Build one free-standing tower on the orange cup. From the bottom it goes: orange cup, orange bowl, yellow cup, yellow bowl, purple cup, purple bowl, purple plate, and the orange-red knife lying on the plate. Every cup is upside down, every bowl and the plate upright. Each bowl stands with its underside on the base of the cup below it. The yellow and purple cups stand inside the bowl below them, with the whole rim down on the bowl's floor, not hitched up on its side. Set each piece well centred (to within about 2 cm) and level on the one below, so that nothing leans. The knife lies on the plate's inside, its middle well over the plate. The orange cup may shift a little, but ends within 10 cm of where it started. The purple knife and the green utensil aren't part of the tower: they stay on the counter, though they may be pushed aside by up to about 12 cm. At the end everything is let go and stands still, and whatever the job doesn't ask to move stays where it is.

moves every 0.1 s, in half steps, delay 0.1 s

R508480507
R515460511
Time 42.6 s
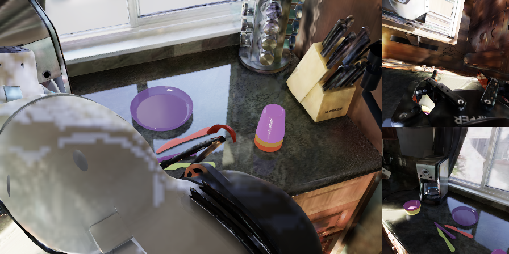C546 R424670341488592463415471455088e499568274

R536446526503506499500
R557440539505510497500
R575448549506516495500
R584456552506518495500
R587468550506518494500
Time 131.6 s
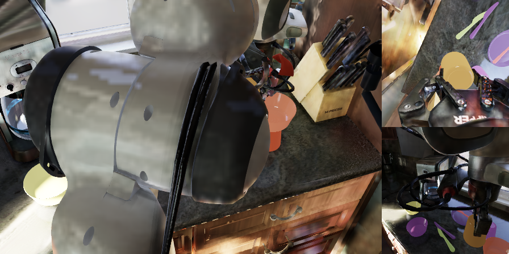C546 R536658428500600503427498568063e493566316

R567516567492500500490
R547518550492500500490
R541518544494500500490
R536518539494500500490
R530516530
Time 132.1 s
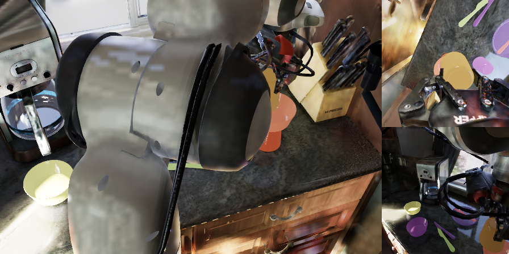C546 R546658436500600502426498568063e495570327

R529518528494502500490
R527520527
R524520524
R522522524
R523522522
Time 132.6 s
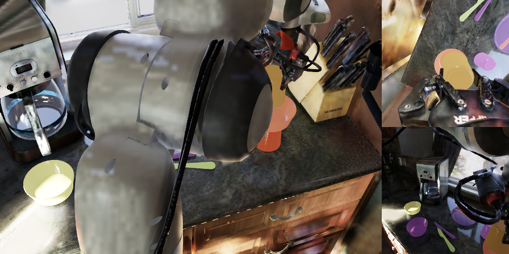C546 R550659439500600502427499568063e496572331

R519522521
R519522519
R517524518
R514522515
R510520514
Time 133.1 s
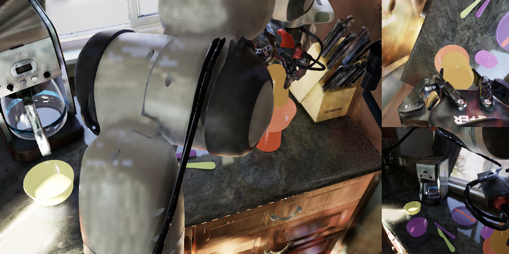C546 R552660441500600502427499568063e497573334

R509518511
R508516509
R506516508
R506516508
R506516508
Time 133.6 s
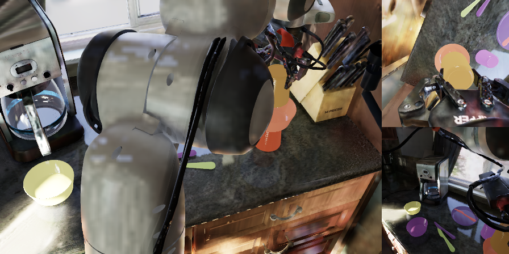C546 R553660442500600501427499568063e498574335

R504512508
R503506505
hold
R498496499
R496496499
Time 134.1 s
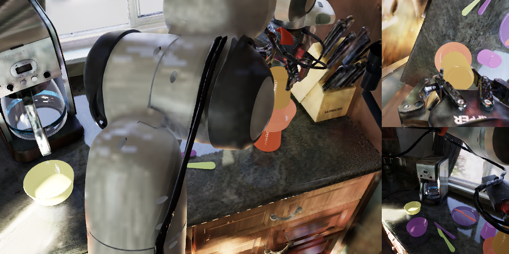C546 R554663443500600499427501568063e498576338

R495498496
R495498496
R497498497
R497498495
R497498495
R497498495
R497498495
R497500495
R497500495
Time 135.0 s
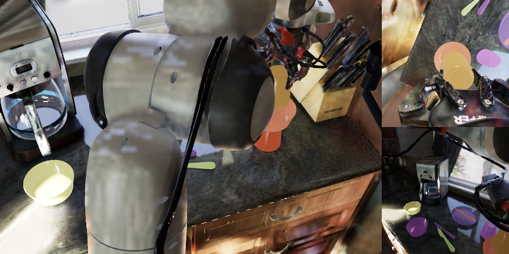C546 R554662444500600499427500568063e498576338

R497502495
hold
hold
hold
hold
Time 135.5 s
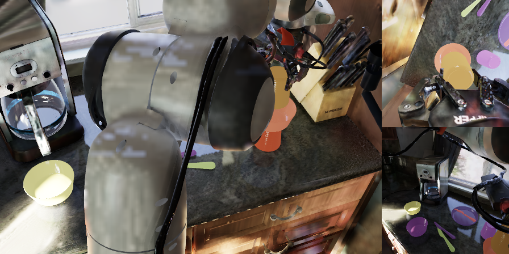C546 R553662443499600499427500568063e498576337

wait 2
R503524503
R503546503
R505544504
R506550506
R507550511
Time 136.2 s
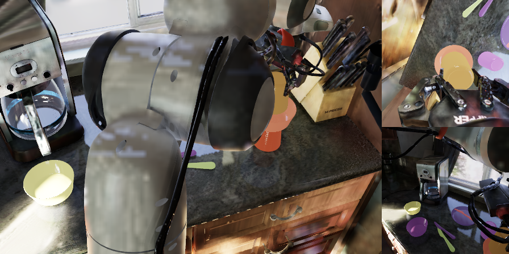C546 R553666442499600499427500568063e498576338

R507540513
R507540513
R507538513
R508530513
R508528513
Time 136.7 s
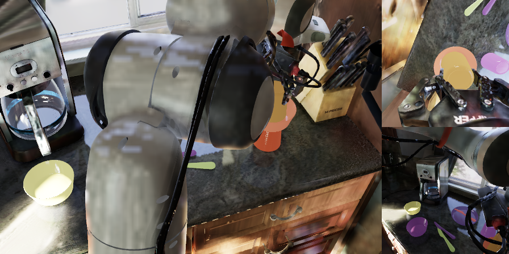C546 R553673441500600499427501569063e498576339

R508526515
R508524515
R506526514
R506528514
R507526513
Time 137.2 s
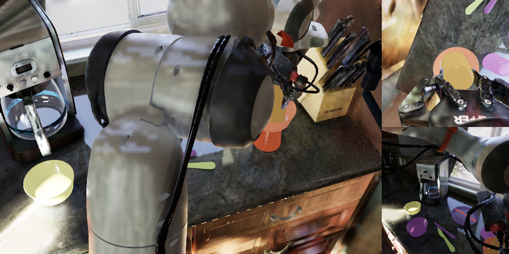C546 R553676441500600499427501569063e498577339

R508526513
R508520513
R508514513
R508510513
R508508515
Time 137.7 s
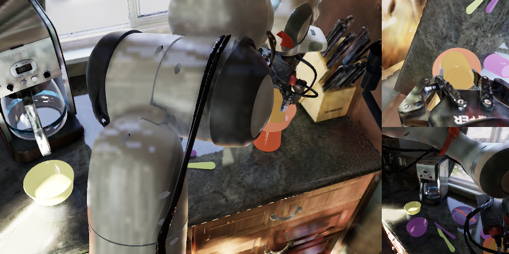C546 R553678441500600499427501569063e499577340

R507508513
R508506509
R506502508
R505500506
R503496505
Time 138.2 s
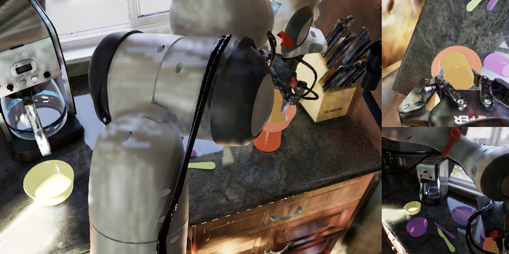C546 R554680442500600500427500568063e499578341

R501498503
hold
hold
hold
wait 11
R500498500500500500525
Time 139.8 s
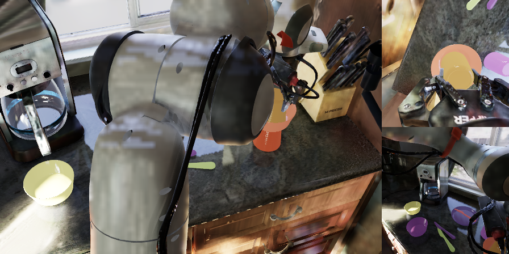C546 R554680443500600500427500568063e499578342

R500498500500500500525
R500496500500500500525
R500496500500500500518
R498478499500500500510
R498458499
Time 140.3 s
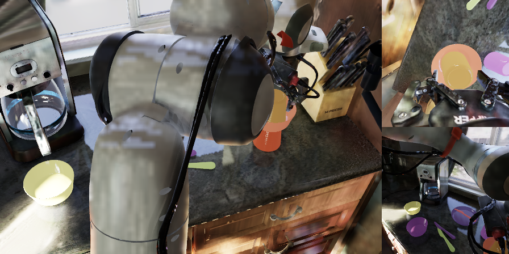C546 R554679443500600499427500568088e499578341

R496436499
R493420496
R471420485502500501460
R454426473502500501460
R432446462502500501460
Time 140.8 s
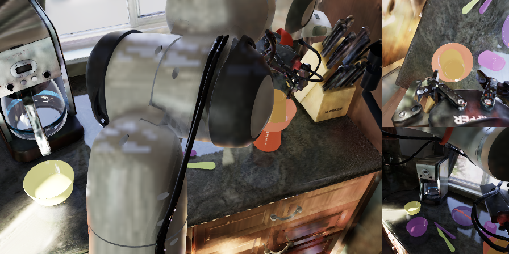C546 R552668444498600500427499568080e498576339

R421462452502502501469
R413482443503504499479
R410492438503504499488
R410498438
R412502441505502497500
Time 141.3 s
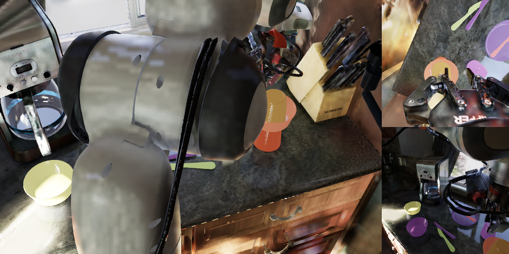C546 R537662438494600501426495567044e494571329

R413506443508502496500
R415508444508502496500
R415510444508504494500
R415510444508504494500
R417510445508504494500
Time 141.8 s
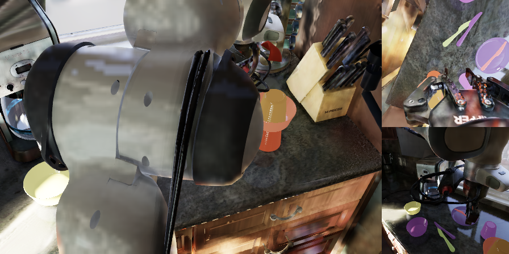C546 R520663431491600502426492567044e491566317

R416510446508502494500
R418512447508502494500
R420514448508504494500
R422514448510504495500
R421514450510504495500
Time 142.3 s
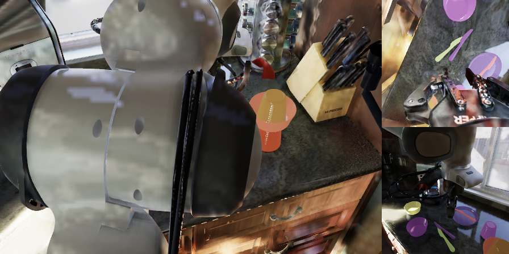C546 R503665423489599504427489567044e489564307

R421514450509504497500
R419516451509504497500
R418516453509504497500
R418516453511504499500
R416518455511504499500
